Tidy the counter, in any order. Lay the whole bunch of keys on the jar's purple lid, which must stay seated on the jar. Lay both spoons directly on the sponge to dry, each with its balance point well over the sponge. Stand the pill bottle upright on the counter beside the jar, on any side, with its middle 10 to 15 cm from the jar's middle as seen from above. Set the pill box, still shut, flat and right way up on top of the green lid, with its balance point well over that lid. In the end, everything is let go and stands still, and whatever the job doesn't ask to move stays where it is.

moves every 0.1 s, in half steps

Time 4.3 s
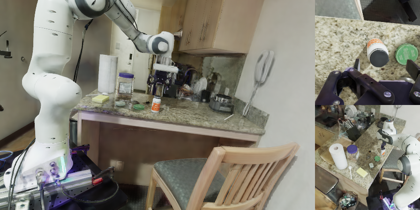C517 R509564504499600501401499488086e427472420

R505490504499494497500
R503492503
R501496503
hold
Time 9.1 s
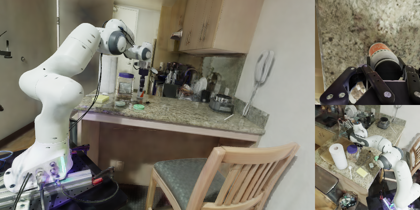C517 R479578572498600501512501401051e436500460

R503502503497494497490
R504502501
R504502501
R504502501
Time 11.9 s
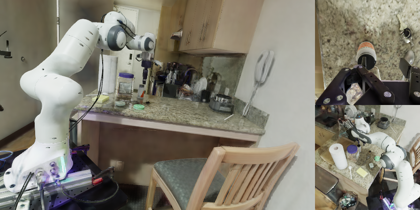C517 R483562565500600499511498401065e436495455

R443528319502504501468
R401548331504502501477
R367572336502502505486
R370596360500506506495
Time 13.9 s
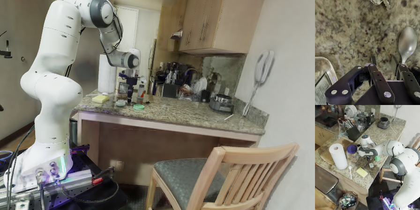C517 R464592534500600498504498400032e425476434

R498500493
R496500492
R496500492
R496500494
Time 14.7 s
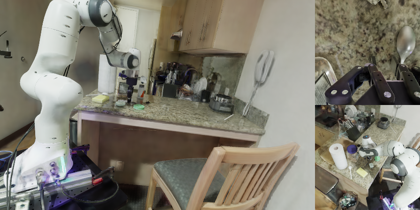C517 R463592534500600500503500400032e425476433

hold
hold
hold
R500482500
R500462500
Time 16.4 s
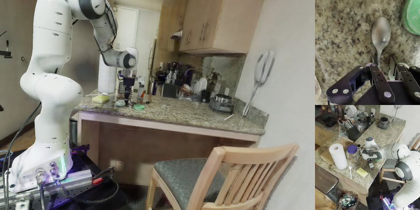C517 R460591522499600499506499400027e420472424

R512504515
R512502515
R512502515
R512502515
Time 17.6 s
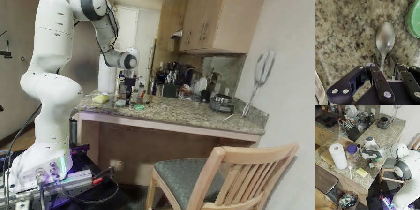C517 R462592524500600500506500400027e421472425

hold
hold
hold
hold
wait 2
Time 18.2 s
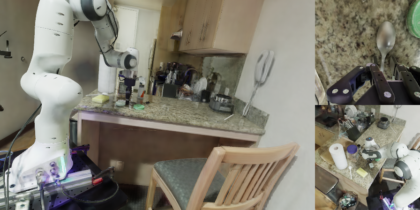C517 R462592524500600500507500400027e421472425

R499500497497500501473
R499500497499500502473
R499500497499500502476
R499500497500498500485
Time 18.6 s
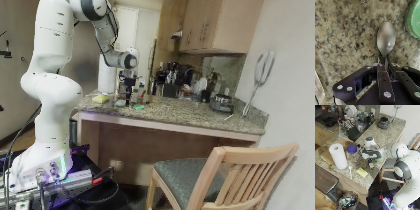C517 R462592524500600500506500400006e421472425

R496500499500498500494
R496500499500498500495
R496500499500500500495
R498484499
R499468497
R488440498500518500495
R479412499500534500495
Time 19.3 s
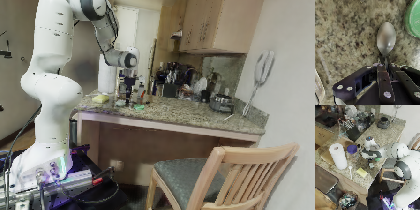C517 R462589524500600499504499400006e421472424

R442404496502566501495
R406408495503592499495
R363432490503612499495
R338456487504620501495
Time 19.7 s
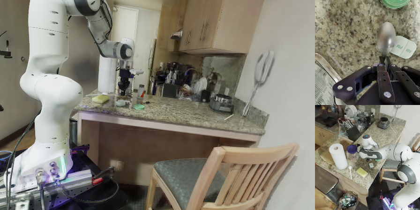C517 R450579525501600498463499407006e416470419

R372476483504592501495
R374492477504596501495
R377498476504604501495
R404498482504586501495
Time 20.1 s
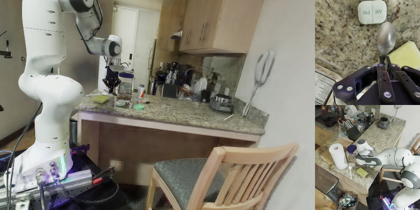C517 R431578523500600497425499434006e411469414

R407504485504592500495
R412508489506606500495
R426518492508614501495
R437526496509612499495
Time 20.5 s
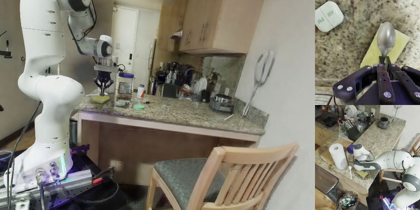C517 R419581521500600496403499477006e409469413

R463526497509590499495
R479526499508568501495
R490520503508542501495
R494516504508526501495
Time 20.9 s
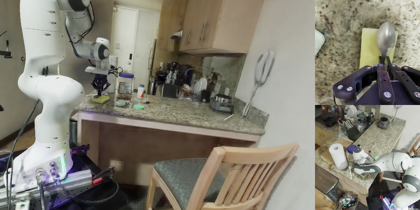C517 R416585520501600497400501506006e408469413

R493510508506516502495
R493506508506512502495
R494502511506510502495
R494500511506510502495
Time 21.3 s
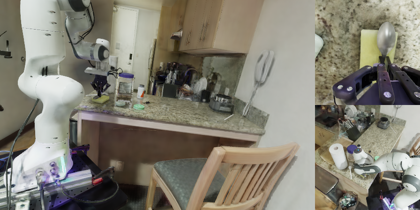C517 R416586520501600497400501509006e408469413

R494498511506508502495
R494498511508508503495
R493500508506506502495
R494500504504504501495
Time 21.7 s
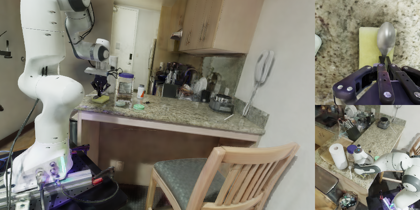C517 R415586521500600499401500512006e408469413

hold
hold
hold
hold
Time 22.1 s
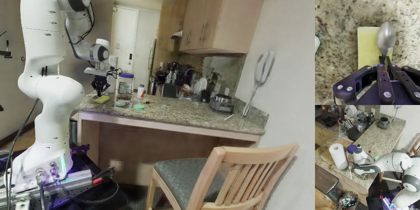C517 R415587521499600500401499512006e408469413

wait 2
R503498497
R503498497
R503498497
R503496499500500500514
R503496499500500500512
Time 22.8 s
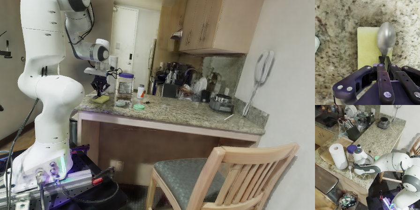C517 R415587521499600500401499512006e408469413

R501496498500500500511
hold
R499480497
R499464497500502500500
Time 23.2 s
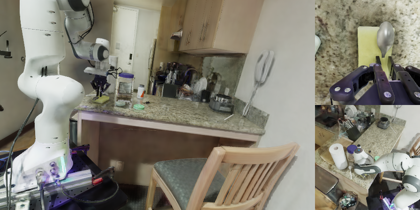C517 R415585521500600501401499513017e408469413

R495448513498514499517
R490438528498526499517
R472454575496540500515
R458478614496550500506
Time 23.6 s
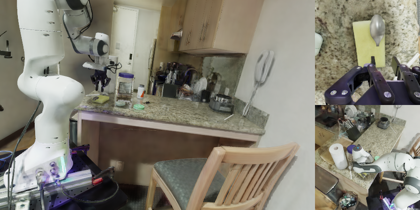C517 R414578525500600503403499523034e407468411

R451516638493556502500
R453550651491558501500
R469576623489560502500
R482588594489560502500
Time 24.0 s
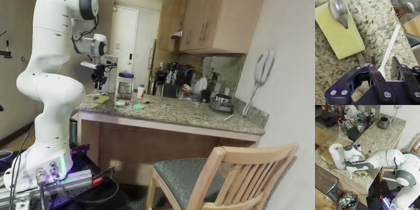C517 R406579541500600504414498550035e411472426

R497580561491552501500
R504564542494542498500
R508546531497526497500
R510534525499514497500
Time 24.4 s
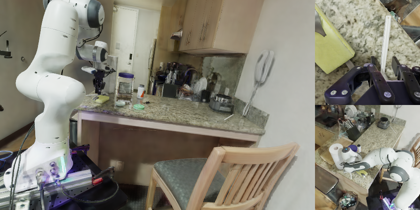C517 R404590546498600500428499569035e414476436

R511522521500506496500
R512516519
R510512519
R510512519
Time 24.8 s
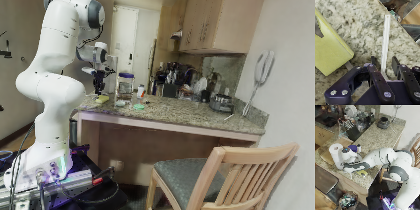C517 R404591547499600500429499571035e414476437

R510512519
R509512516
R504510512
R502506507
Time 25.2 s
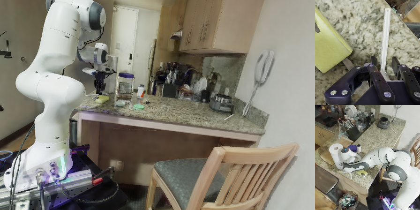C517 R406592549500600500429500571035e415477439

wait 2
R500502496
R500502496
R500502496
R500502496
R500502496
R500502496
R500502496
R500502496
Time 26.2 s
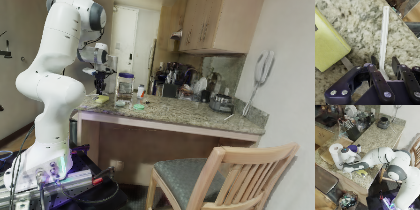C517 R406592549500600501429500571035e415478439

R500502496499500502466
R500502496499500502466
R500502496497500501468
R502502494497500501478
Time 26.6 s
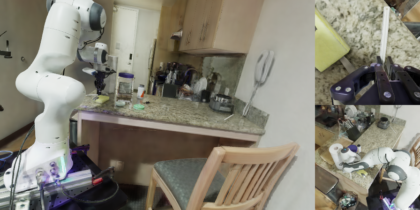C517 R405592550500600501429500571010e415478439

R503504492497502501487
R503504492497502501493
R503504492497500501493
R502504494497500501493
R502504494
R502504494
R502504494
R502504494
R502504494
R502504494
R502504494
R502486494
R502470494
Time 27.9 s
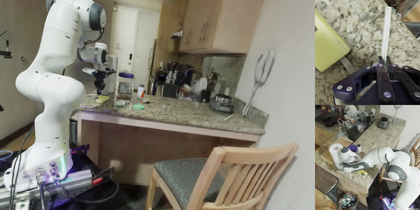C517 R405592549500600501429500571007e415478439

R507440486497490501493
R511410483500482500494
R527398455504466501494
R542396426503456503494
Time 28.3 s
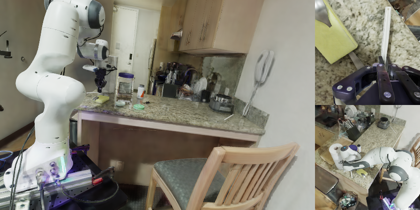C517 R408585547501600498424502564007e414476435

R561422388503448503494
R572448358503446503494
R567478359506444502494
R559496368506444502494
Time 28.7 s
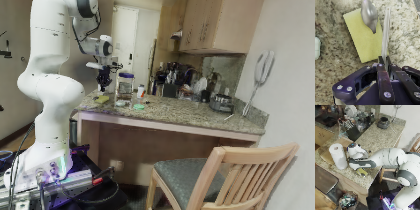C517 R418580530500600496410502543007e412471421

R540510404509444503494
R526518435510446502494
R513520464512454502494
R504518484512464502494
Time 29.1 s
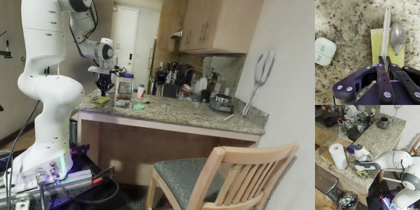C517 R422585519501600495402502521007e410469414

R501510498512476502494
R499502504512486502494
R499494508510492502494
R499490508510494502494
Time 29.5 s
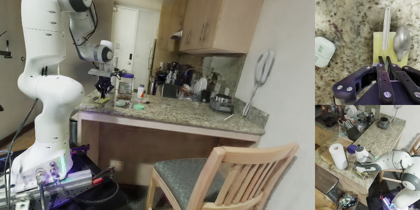C517 R422588518501600496401501515007e410469414

R498488510510494502494
R498486510510494502494
R498486510510494502494
R498486510509494503494
R498488506508496503494
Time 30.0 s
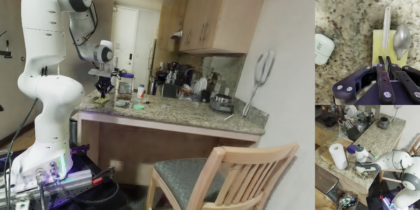C517 R422588519500600497401501514007e410469414

R499488502506498502494
R503490499
R503494497
hold
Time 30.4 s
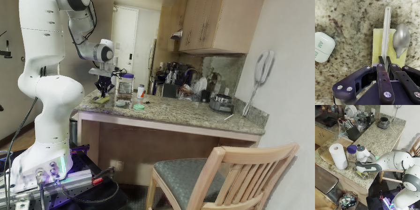C517 R422586519500600500401500513007e409468412

hold
hold
R497502501
R497502503
R497502503
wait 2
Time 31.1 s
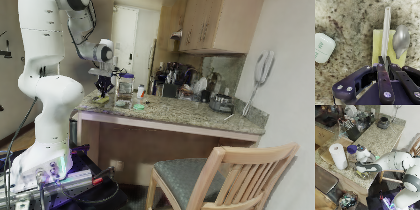C517 R422586519500600500401500513007e409468412

hold
hold
R501500503500500500514
R501500503500500500513
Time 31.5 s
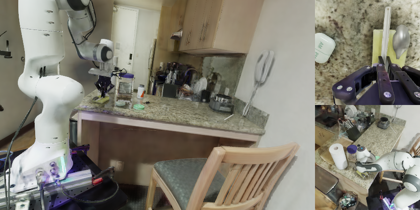C517 R422586519500600500401500513012e409468412

R499500502500500500512
hold
R499482502
R499466502
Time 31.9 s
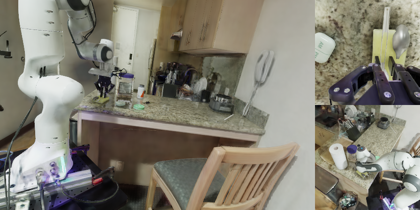C517 R422586519500600500401500513020e409468411

R514446497500512500540
R530432488498522499540
R573440469496536499540
R608452455496544500540
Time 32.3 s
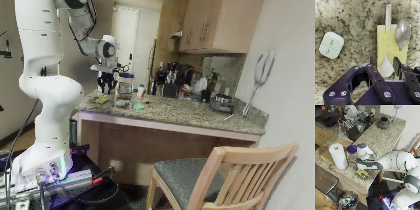C517 R428579520500600502402500522044e408468409

R628476447496550500532
R630496444496554500524
R602512448495554502516
R576522456496552500507
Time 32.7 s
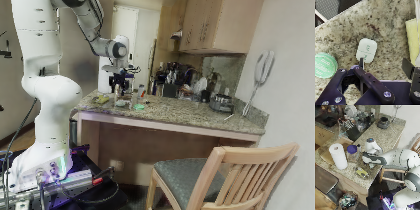C517 R446578514500600502410499543073e410468407

R545526470496544500500
R528530481496536499500
R517530489496524499500
R511528493499516497500
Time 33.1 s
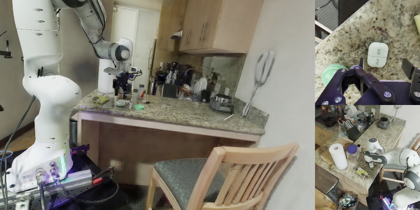C517 R452582511499600501419498559073e411468408

R508520495499510497500
R508512495499508497500
R508506495499506497500
R508504496
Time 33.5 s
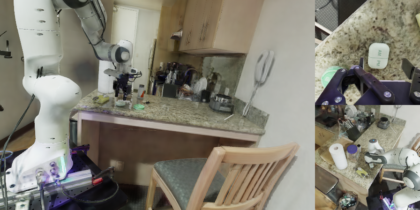C517 R452583511499600501421498561073e411468409

R506504496
R506504496
R506504496
R506502496
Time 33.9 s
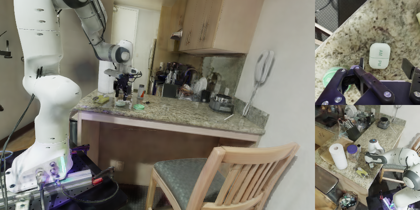C517 R453583510499600501422499562073e411468409

R503502497
hold
hold
hold
